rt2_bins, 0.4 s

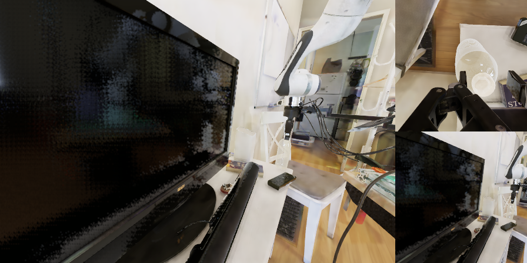R 528 225 188, -3 -1 -100, -93 36 2, 55. Camera -347 527 403, 94 22 -24, 24 -97 3

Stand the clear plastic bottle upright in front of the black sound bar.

0 128 128 128 129 129 128 95
